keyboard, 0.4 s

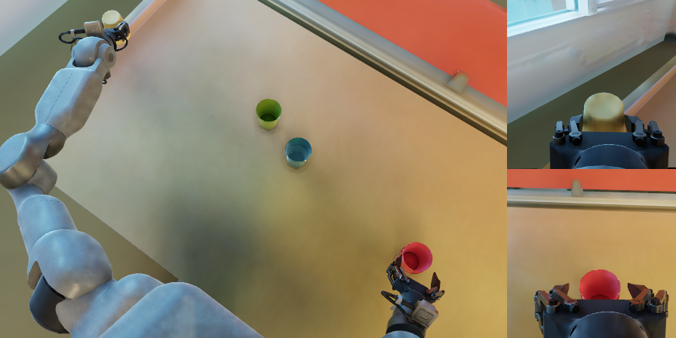R 402 1151 152, 37 64 67, 87 1 -49, 89. L -423 1176 875, -10 58 81, 99 -2 13, 61. Camera 1322, 0 94 33, 100 0 0

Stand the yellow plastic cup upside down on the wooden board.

R> d1 f1 L> f3 x16
